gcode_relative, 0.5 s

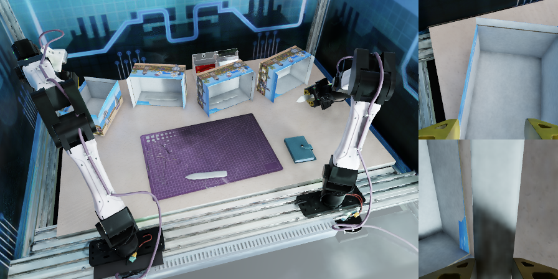R 420 -420 54, 70 27 -66, -62 -24 -75, 22. L 522 432 201, 70 -20 -68, -27 -96 0, 42. Camera -438 176 856, 67 -16 -73, -24 -97 -1

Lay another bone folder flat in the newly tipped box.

T1 G91 G1 X-0.1 Y0.0 Z-0.6 A0.2 B-0.2 C-0.1 S16.0
T2 G91 G1 X0.0 Y0.0 Z0.0 A0.0 B0.0 C0.0 S42.8
